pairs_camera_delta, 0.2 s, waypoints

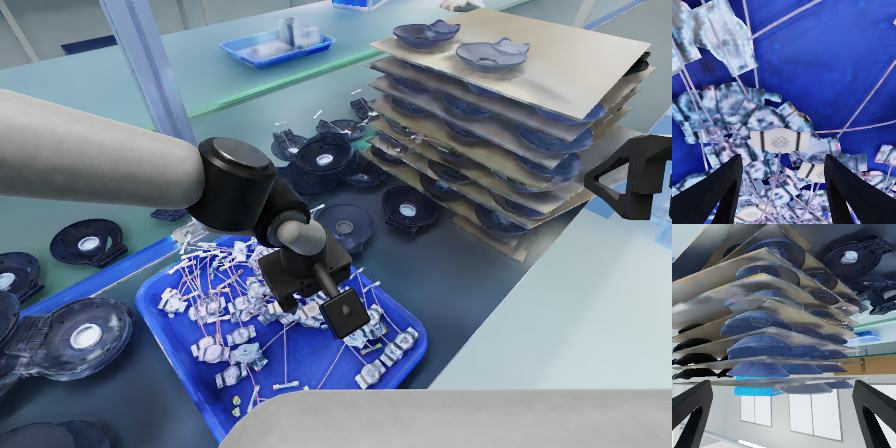R 301 -43 329, -5 -11 99, -100 0 -5, 89. L -40 106 475, -2 69 72, -84 38 -39, 52. Base. Camera 466, 0 -70 -72

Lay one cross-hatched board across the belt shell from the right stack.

L: position x=+1 y=+5 z=+3 rotation rx=-0.1 ry=+0.4 rz=+0.3 grip=+1 | base forward=+0 left=+0 turn_left=+0.0
